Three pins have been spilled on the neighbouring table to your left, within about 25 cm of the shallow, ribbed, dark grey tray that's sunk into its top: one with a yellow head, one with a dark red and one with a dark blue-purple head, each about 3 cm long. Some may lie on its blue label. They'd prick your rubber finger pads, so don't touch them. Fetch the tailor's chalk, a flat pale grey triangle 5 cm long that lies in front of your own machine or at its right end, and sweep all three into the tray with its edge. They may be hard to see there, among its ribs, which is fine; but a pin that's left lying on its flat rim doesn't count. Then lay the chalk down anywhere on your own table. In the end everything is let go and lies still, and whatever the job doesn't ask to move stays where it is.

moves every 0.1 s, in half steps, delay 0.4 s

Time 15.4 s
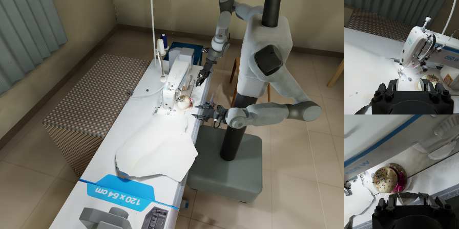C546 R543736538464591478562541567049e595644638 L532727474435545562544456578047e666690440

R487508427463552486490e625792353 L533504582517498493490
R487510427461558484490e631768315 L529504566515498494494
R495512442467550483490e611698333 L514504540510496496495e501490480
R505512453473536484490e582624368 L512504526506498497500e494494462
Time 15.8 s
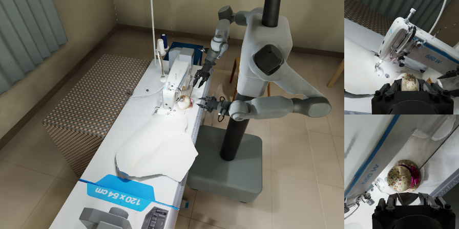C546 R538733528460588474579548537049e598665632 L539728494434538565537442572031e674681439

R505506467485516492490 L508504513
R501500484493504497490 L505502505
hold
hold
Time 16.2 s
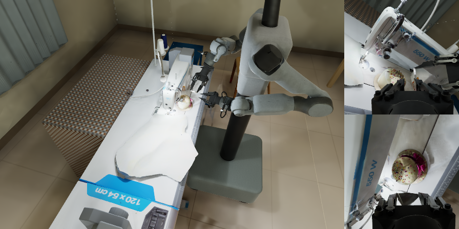C546 R535734518457585471588547505049e613703610 L543728505433534566533435568022e675678438

hold
hold
hold
hold
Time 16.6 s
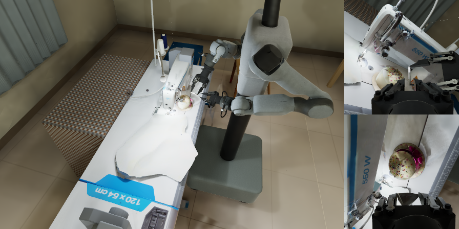C546 R535734515457585469589545500049e617708603 L544729507434534566533434567022e674678435

L493502507
L488504512
L477508524502502500500e464536465
L470512529e453544457
L474512530500502500495
L478510528500500500495
L485508519500500500492e466522467
L490506512500500500495e463514447
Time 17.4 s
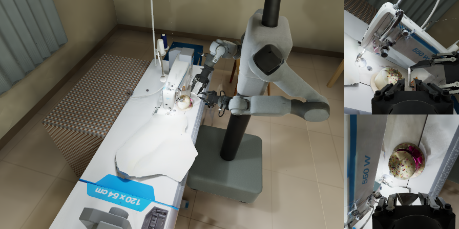C546 R535734515458585469590544499049e617708602 L541730509434534567533433567022e671682432

L499504506
L501498504
hold
hold
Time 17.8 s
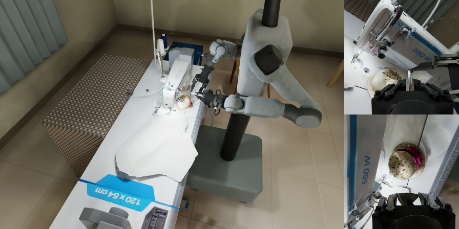C546 R535734515458585469590544499049e617708602 L537732514434534566533433567015e664688428

L498500502
L499500504
L497502505e474502462
Le468502450
L502502502500502500486
L502500502500502500486
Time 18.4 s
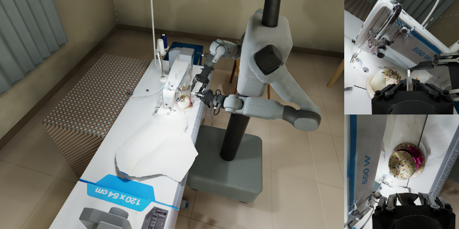C546 R535734515458585469590544499049e617708602 L537732515434534567533433567013e662688424

L500500500500500500493
L500500502500500500496
L500500502
hold
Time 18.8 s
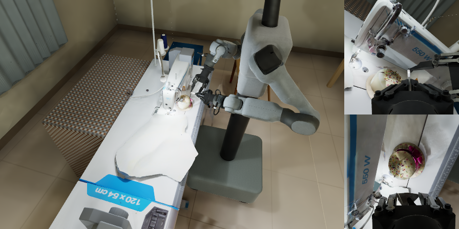C546 R535734515458585469590544499049e617708602 L536733515434534567533433567006e658688418

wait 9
R500500502500500500514
R502498502500500500511
R507490507500500500516 L502498498e486496476
R512480514500500500509e509498505 L499498492e483494470
R520470535500500502506e517484530 L501494480
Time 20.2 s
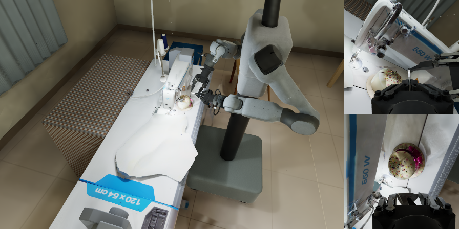C546 R535734515458585469590544499050e617708602 L536733515434534567533433567005e658688418

R527464555 L501492465500496500495
R532464572 L480494434497488496495
R533466580 L462494413497484492495
R524474565 L439496394497478492495
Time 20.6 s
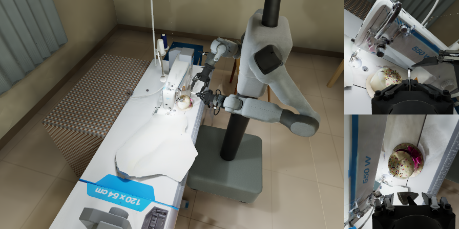C546 R537731517458585468590544499065e619707604 L537732515435534567533433566005e657687415

R518484548e526462547 L425500386494476491495
R510494525e508470535 L419500385494474491495
R503500518 L417496385495474493495
R501500506 L425500382496474490495e468514479
